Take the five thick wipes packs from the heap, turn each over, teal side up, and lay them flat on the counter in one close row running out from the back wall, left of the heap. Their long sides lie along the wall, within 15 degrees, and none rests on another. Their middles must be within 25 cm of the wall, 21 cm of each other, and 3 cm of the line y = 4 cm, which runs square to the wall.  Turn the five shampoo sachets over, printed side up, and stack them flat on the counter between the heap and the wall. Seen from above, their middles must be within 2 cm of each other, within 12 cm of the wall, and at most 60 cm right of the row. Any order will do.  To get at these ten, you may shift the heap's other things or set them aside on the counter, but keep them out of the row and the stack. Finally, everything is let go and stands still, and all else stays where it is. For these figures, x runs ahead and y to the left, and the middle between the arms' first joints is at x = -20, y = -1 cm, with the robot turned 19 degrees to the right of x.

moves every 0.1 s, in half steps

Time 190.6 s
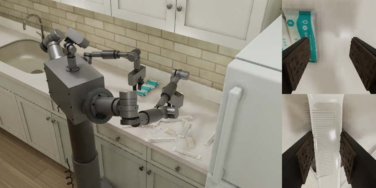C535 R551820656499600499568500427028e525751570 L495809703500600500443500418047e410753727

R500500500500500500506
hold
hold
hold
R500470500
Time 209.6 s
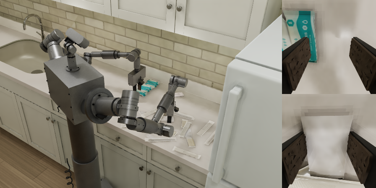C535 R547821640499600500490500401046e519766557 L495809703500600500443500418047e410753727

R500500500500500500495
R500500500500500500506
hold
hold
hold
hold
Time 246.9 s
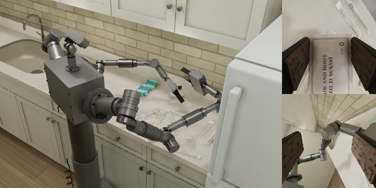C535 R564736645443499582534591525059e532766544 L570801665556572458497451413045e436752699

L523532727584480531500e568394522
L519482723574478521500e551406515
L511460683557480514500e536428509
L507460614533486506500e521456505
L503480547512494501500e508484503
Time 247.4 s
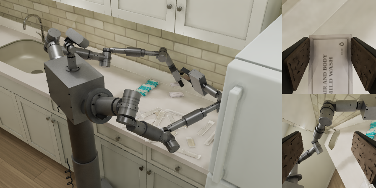C535 R564736645443499582534591525059e532766544 L573798710547588508517500402046e447733703

L501496508
hold
hold
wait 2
L503532500e502506487
L503594500e505518466
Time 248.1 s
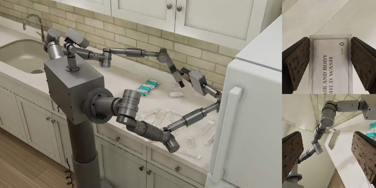C535 R564736645443499582534591525059e532766544 L574802710547588508517500402046e447733701

L497606498e505522462
L494558495e502512480
L497514498
hold
hold
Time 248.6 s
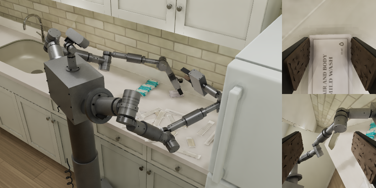C535 R564736645443499582534591525059e532766544 L573814709546588508518500402046e447736697

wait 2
L500506500
L500510500
L501508498
L502506501
L500502500500500500514
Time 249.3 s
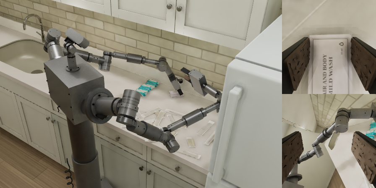C535 R564736645443499582534591525059e532766544 L573816711546588509518500402049e448736696

L500500500500500500509
hold
hold
hold
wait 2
L500480500
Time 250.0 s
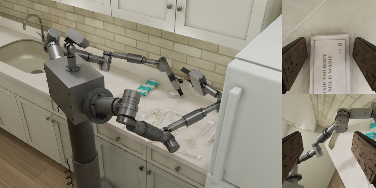C535 R564736645443499582534591525059e532766544 L573815710546588508517500402055e448736697

L500460500
L501448498
L500442503
L499466502
L500490503
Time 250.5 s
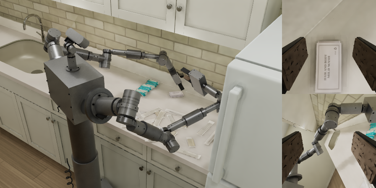C535 R564736645443499582534591525059e532766544 L573803710547588508517500401055e447734701

hold
hold
hold
hold
R487508508496498499500e496500502
R451532524482490497500e491502509
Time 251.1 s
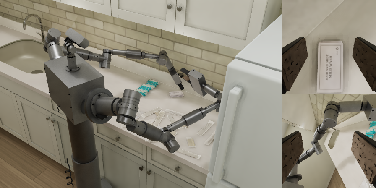C535 R562738646442502581534592522059e531767544 L573804710547588509517500402055e447734701

R403564538467482494500e483502517
R361590545451476489500e472504524
R335614541439472483500e468502531
R322630527432474475500e463502535
R322640507427478467500e457504536
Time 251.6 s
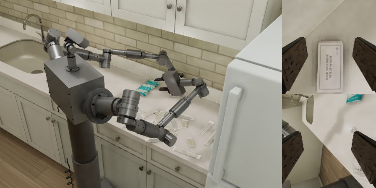C535 R522767655431549553546586481059e523767551 L573804710547588509517500402055e447734701

R337640486427482457500e455502534
R362630469432490448500e455500534
R391612460441496442500e456500530
R420592457453502439500e458498527
R443570459465506440500e464498523
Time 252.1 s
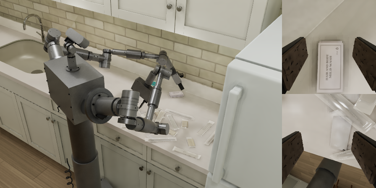C535 R492797646466594509577533446059e513767559 L573804710547588509517500402055e447734701

R463550466475508442500e468498521
R477532474485506452500e473498517
R486516482491506464500e479498512
R493506493496504478500e487498508
R497502498499500492500e496500502
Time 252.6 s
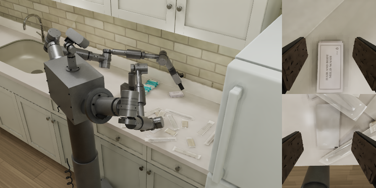C535 R487803641499600499580501440059e507767562 L573804710547588509517500402055e447734701

hold
hold
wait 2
R502530504e500508490
R504588508500494500500e497522473
R505600504500492500500e495524469
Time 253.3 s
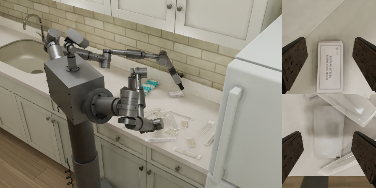C535 R488814642499600499582500442059e506769560 L573804710547588509517500402055e447734701

R504554498e497514480
R501512498
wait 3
R499504502
R499506502
R499508502
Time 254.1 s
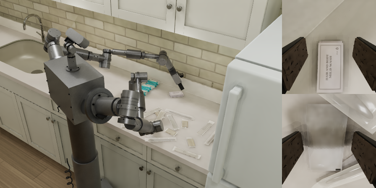C535 R488819642499600499582500443059e506770558 L573804710547588509517500402055e447734701

R499508502
R499506502
R499506502
R500508500
R498510499
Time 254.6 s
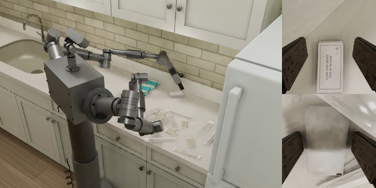C535 R488820642499600499582500443059e506771558 L573804710547588509517500402055e447734701

R498508499
R500504500
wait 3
R500498500
R500496500
hold
R500498500500500500495
R500500500500500500495
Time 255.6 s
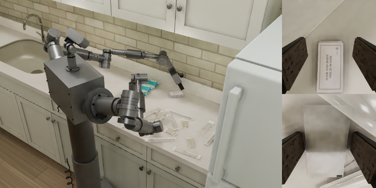C535 R488821642499600499582500443056e506771557 L573804710547588509517500402055e447734701

R500500500500500500493
R501500498500500500493
R500500500500500500493
R500500500500500500493
R500500500500500500493
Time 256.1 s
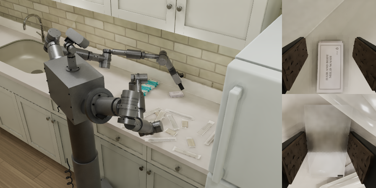C535 R488821642499600499582500443046e506771557 L573804710547588509517500402055e447734701

R500500500500500500495
R500500500500500500493
R500500500500500500506
hold
hold
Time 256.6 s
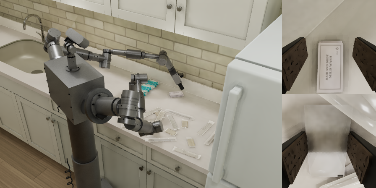C535 R488821642499600499582500443045e505771558 L573804710547588509517500402055e447734701

hold
hold
R491498506 L500500500500500500516
R482496512 L500500500500500500516
R477496511 L500500500500500500505
R476494512
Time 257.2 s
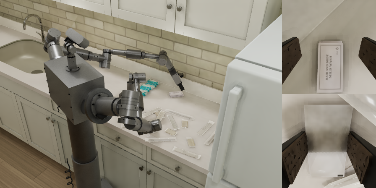C535 R485820643499600499582500443045e504770559 L573804710547588509517500402071e447734701

R487484508
R496474502
R500482500
R499482502
R500474500
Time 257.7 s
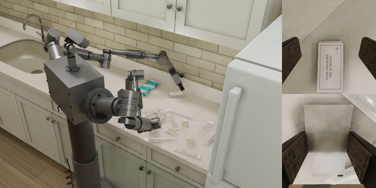C535 R483816644500600499582500443045e503769561 L573804710547588509517500402071e447734701

R502470501
R500472500
R500484500
R515482503506500505500 L491490491494500495500
R529474504516500509500 L483480485487500491500
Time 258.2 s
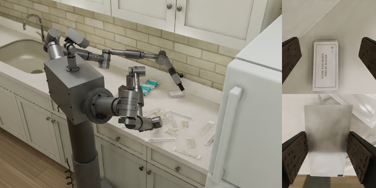C535 R485809645497600503582504443045e505768561 L573802707549587505516497401071e444737704

R549460504524500515500 L470472481477500484500
R562452503529498518500 L462462477470500481500
R571450504530500519500e527526446 L459462478470498481500
R566448504532500521500e519524447 L460460476470498481500
R566448504531500522500 L460460473470500481500
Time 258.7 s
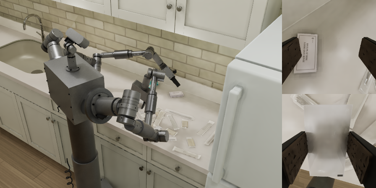C535 R501796646480593529580533450045e513774549 L564791700563576484513469406071e426751715

R568448505529500521500 L460460473468500479500
R568448505530500519500 L461458472469500478500
R565446505532500521500 L461460472470498481500
R567446506532500521500 L463460469470498481500
R567446506532500521500 L465458470468500479500
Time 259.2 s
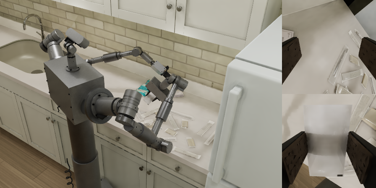C535 R518781648463576554572560465046e518776540 L554779692576554465505441419071e409764716

R567446506532500521500 L463458469468500479500
R566446508532500521500 L465458467468500479500
R565444510531498522500 L467458464469500478500
R566444511529498521500 L469458465468500479500
R566444511530500519500 L470458463468500479500
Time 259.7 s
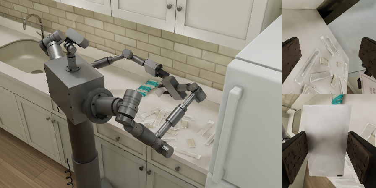C535 R535767651450549572559580486046e521775538 L546767683584526453490421439071e396774708

R565444513532500521500 L471456462468498479500
R565444515532500521500 L476456458470498481500
R566442518532498521500 L479456458470500481500
R561442525532498521500 L487454456468500479500
R558442529532500521500 L494454454468500479500
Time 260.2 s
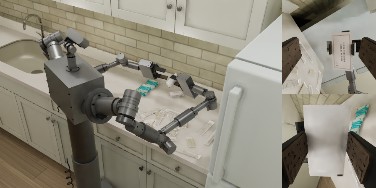C535 R552753656444516581543590512046e526770543 L541754671586495450473411463071e390782693

R532448538526500519500 L502460460471500482500
R509454541523498516500 L509466467475500484500
R492464539513498509500 L517472470486500492500
R481474533 L521476468
R481480526 L517480473
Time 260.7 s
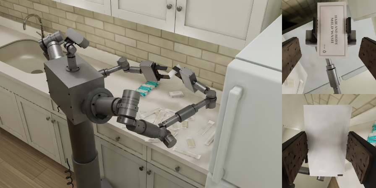C535 R553743665443500582534591524046e527766550 L544747663586481452466409476071e392784682

R485482521 L515482479
R492490511 L508490489501500498495e506496512
R498496503 L502496497501500498495e501498513
L500500500500500500493
L500500500500500500493
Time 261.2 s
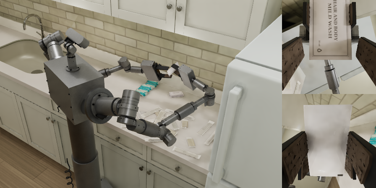C535 R552741667443500582534591524046e526765552 L546744660585480451465409476063e394783683

L500500500500500500493
L500500500500500500493
L500500500500500500493
L500500500500500500493
L500500500500500500493
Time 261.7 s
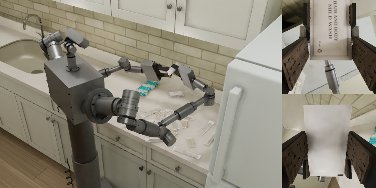C535 R552741667443500582534591524046e526765552 L546744660585480451465409476050e394783683

L500500500500500500493
L500500500500500500493
L500500500500500500493
L500500500500500500495
L500500500500500500495
